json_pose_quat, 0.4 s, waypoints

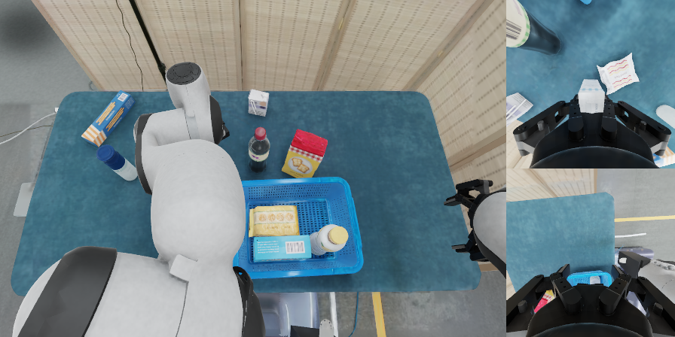R 385 -406 299, 0 0 -100, -100 -3 0, 84. L 605 183 97, 2 1 -100, -65 76 -1, 36. Camera 245 10 848, 36 2 -93, 11 -99 2
{"right": {"position": [0.385, -0.406, 0.299], "rotation": [0.001, 0.717, -0.697, 0.000], "gripper": 0.084}, "left": {"position": [0.605, 0.183, 0.097], "rotation": [0.011, -0.350, 0.937, -0.001], "gripper": 0.036}}

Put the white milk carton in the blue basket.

{"right": {"rotation": [0.001, 0.716, -0.698, 0.000], "gripper": 0.085}, "left": {"position": [0.596, 0.177, 0.148], "rotation": [-0.001, -0.354, 0.935, -0.001], "gripper": 0.000}}
